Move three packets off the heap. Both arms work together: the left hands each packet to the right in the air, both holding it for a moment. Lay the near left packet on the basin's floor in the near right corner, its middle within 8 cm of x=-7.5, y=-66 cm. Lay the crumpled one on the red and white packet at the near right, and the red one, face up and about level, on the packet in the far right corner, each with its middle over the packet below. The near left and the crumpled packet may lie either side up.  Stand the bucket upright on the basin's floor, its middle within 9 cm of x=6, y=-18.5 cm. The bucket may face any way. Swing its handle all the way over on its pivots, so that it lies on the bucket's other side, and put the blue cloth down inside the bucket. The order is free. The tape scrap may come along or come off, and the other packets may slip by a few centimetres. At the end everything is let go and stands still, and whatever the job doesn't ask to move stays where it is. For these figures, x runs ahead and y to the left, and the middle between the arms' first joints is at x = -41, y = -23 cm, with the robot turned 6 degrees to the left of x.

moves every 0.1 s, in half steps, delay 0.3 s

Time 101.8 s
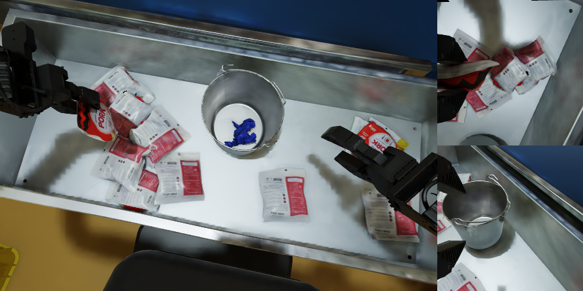C576 R560662291460572557554568451069e627578188 L428677317519598511595479521036e365589244

R482498499504506513500 L574466496503494467490
R483500497504504512500 L564470494502496473490
R481500495504504512500 L564472494502496473490
R479498497505506515500 L574468496503492467490
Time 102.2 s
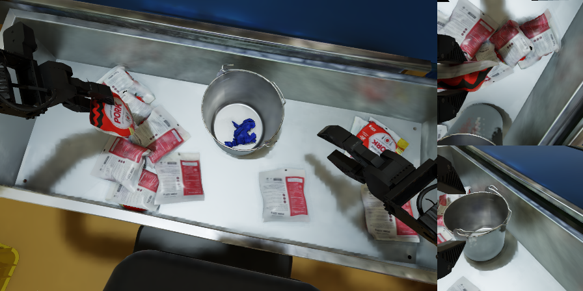C576 R557661292456566561545575452069e627578187 L440671318537592515588461525036e365588242

R481500495502504512500 L564474494501494471490
R481502495504504512500 L563476492499496472490
R477496498507506515500 L574474496501494467490
R481502495502504512500 L564478494502496473490
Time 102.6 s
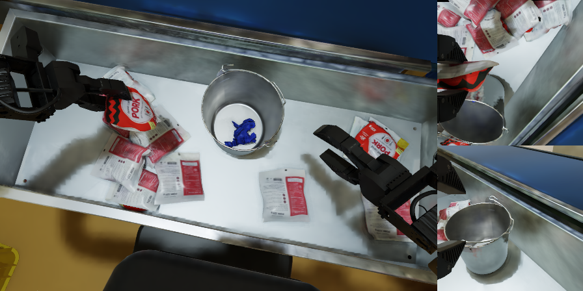C576 R554660292453560565538580453069e627578187 L450667317550585518580447528035e364588241

R481500497502504512505 L565482491502496475490
R480498499506504513505 L578480495501494471490
R479500495504504512500 L580482491501496471490
R481500495502504512500 L580488493502498473490
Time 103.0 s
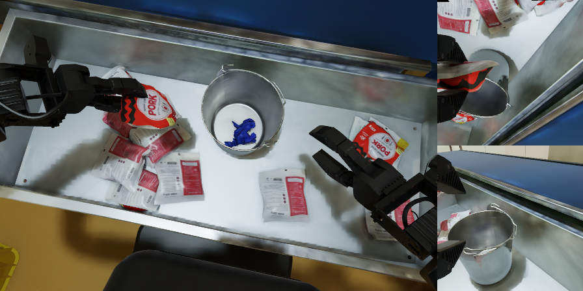C576 R551659292451554569529584455069e627579187 L460664318562575522568434531035e364589241

R481498497504504513500 L582492495502496473490
R481500497504504512500 L588492494499496472490
R485502496501502508500 L559492490499498482490
R483500497501502508500 L560494494501498482490
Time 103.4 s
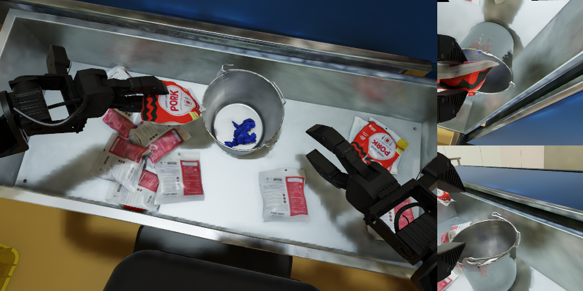C576 R547658292449546573520588458073e627581188 L474662318573563526554423533035e366591245

R484498499504502512500 L573494500502496475490
R481498497504504513500 L586500494500498474490e528558532
R487502496501502508500 L558500495499498482490e519548515
R485502496501502508500 L561496498501494480490
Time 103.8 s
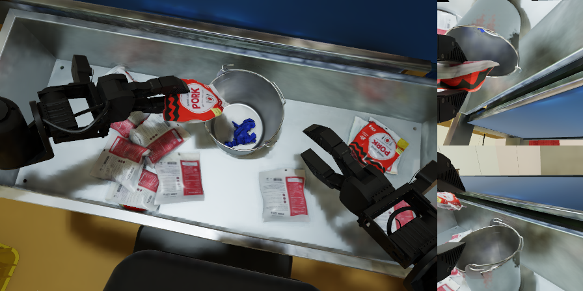C576 R545658292448541575513591460073e627583189 L486662319580552529542416533035e369596251

R482496499504504512500 L573494502502494475490
R481500497504504512500 L582494495502496473490
R485500496503502508500 L556496497501498482490
R487502496501502506505 L546496497499498484490
